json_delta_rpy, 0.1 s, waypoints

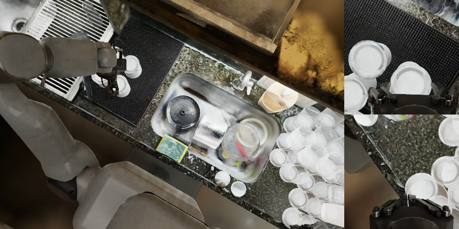R 156 -549 92, -2 2 -100, 82 -57 -3, 5. L 326 360 95, 0 0 -100, -87 -50 0, 88. Camera 181 10 1103, 14 8 -99, 48 -88 0

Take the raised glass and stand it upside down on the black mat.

{"right": {"position": {"x": 12.3, "y": 15.0, "z": 56.0}, "rotation": {"roll": -1.2, "pitch": -1.0, "yaw": 0.0}, "grip": 0.00}, "left": {"position": {"x": -0.3, "y": -7.8, "z": 31.9}, "rotation": {"roll": 0.1, "pitch": 0.1, "yaw": -0.1}, "grip": 1.00}}
